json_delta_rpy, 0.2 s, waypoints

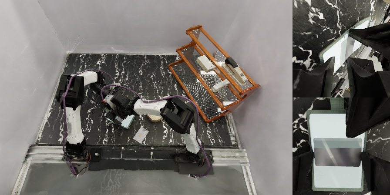R 228 118 21, 23 52 -82, 91 -42 -1, 91. L 276 153 27, -33 -71 -62, -22 -58 78, 22. Camera -179 -40 931, 51 0 -86, 1 -100 1

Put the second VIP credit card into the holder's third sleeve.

{"right": {"position": {"x": -3.7, "y": -6.7, "z": 1.3}, "rotation": {"roll": -1.5, "pitch": 1.0, "yaw": -0.1}, "grip": 1.00}, "left": {"position": {"x": 2.7, "y": 0.7, "z": -0.7}, "rotation": {"roll": 1.1, "pitch": -1.6, "yaw": -0.9}}}
